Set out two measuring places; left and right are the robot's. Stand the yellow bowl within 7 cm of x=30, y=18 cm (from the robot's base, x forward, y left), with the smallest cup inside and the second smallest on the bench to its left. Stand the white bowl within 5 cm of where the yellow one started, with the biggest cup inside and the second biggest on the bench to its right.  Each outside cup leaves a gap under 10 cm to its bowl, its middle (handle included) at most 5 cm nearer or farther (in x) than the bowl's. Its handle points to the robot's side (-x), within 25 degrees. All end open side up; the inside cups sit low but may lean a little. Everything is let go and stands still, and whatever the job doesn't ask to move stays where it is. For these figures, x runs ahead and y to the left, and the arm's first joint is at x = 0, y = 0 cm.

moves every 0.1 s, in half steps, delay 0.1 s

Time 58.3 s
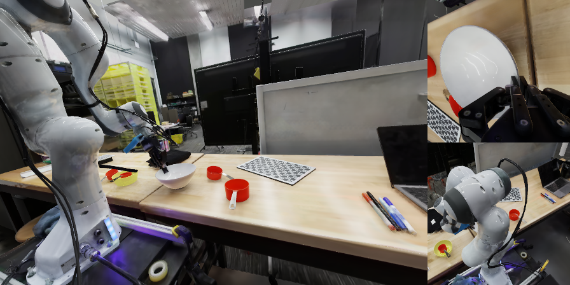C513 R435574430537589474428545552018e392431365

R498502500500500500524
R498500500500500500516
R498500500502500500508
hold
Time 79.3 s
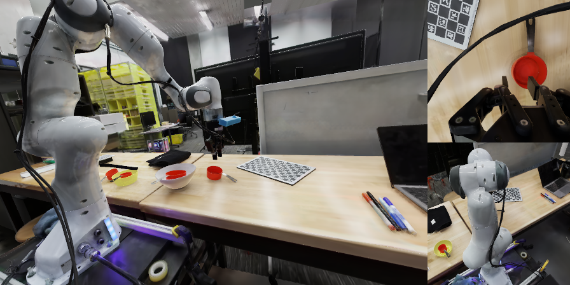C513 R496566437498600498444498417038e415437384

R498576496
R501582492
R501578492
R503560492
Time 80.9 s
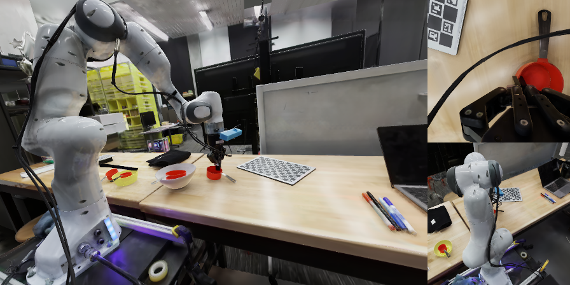C513 R496581437498600498443497418005e418440392

R502506498
R502506498
R502506498
R502506498
R502494498
R502480498
R502448498
R502416498
R498406496
R491404493
R487430491
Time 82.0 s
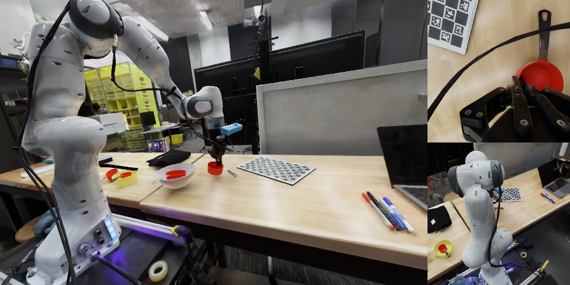C513 R498572438499600499444499417005e417439388

R485454488
R485474488496504502496
R485484488494504501496
R485486488494504501496
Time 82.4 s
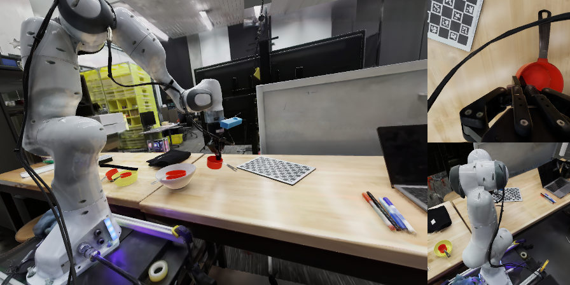C513 R498568438499600500444499417005e416437384

R485486488494502501496
R487486491
R490486495
R494490495
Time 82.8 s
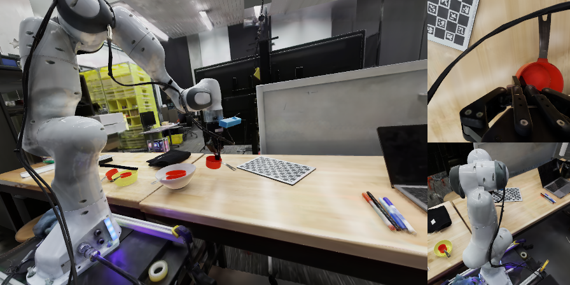C513 R497567437498600497443497418005e415436384

R496496498
hold
hold
hold
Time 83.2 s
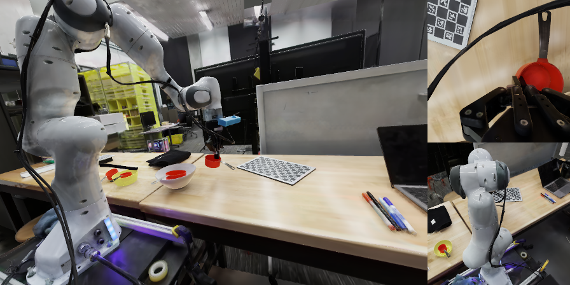C513 R496566436498600497443497418005e415436382

hold
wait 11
R505504486500510500496
R509504473500518500496
R511508453502548498496
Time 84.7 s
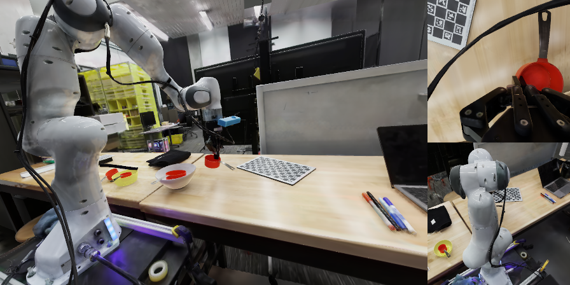C513 R496566436498600497441497419005e415436382

R513510437502574498496
R509510429502592498496
R505508428504598500496
R501504430506602501496
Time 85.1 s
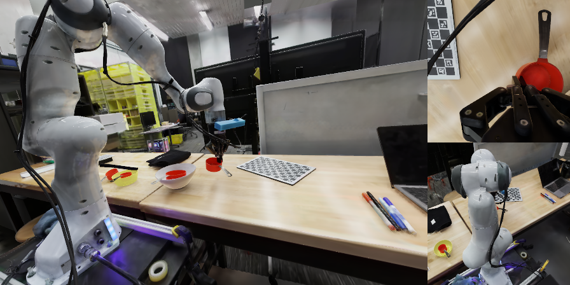C513 R500569426498600497413497450005e416436380

R499504432506602499496
R499506434508604499496
R497508435508604501496
R496520439508594501496
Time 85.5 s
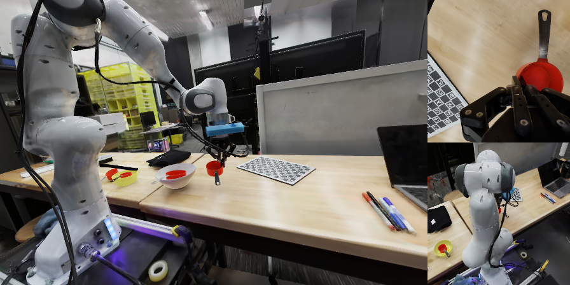C513 R501571416499600499400499501005e416435377

R498532445508582501496
R495540467508554501496
R494546483506532503496
R497542494502516502496
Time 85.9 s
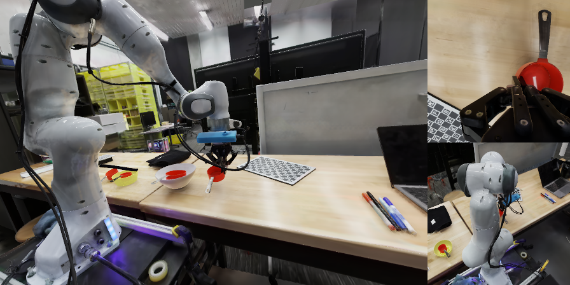C513 R501575409498600502405498532005e417435376

R500538498500508500496
R502530502
R502524502
R500514502
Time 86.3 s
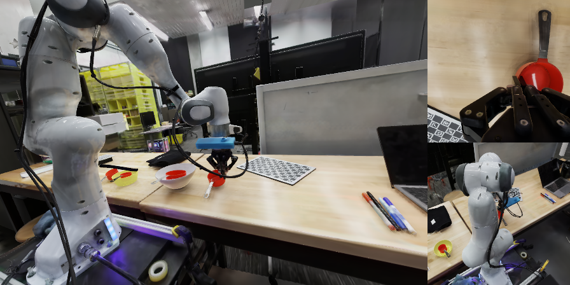C513 R501580409499600501406498535005e418436380

R502508500
R502504500
hold
hold
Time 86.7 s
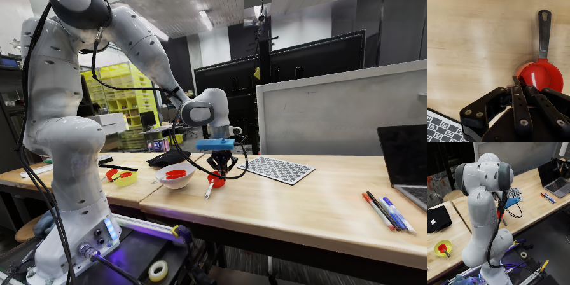C513 R501580409499600501407499536005e419437381

hold
hold
hold
hold
